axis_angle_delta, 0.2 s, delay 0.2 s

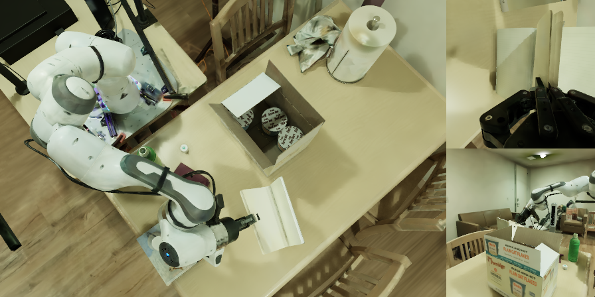R 711 65 225, 19 74 -65, 20 61 76, 5. Camera 737 -87 1401, -22 18 -96, 64 77 0

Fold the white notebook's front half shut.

position: 0.2 0.1 -0.1; rotation: 0.28 -0.96 -0.02 0.4; gripper: 0.0
